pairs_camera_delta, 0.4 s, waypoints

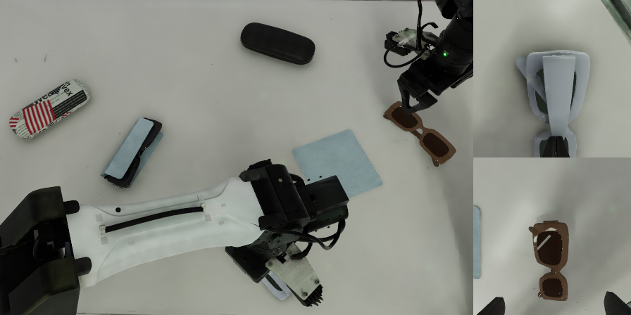R 331 -109 739, -1 46 89, 80 -53 28, 79. L 40 158 682, -1 45 89, -72 62 -31, 0. Camera 712, 0 -45 -89

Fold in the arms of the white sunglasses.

R: position x=+0 y=+0 z=+0 grip=+1 | L: position x=-9 y=-13 z=-6 rotation rx=-0.1 ry=-0.5 rz=+0.1 grip=+32
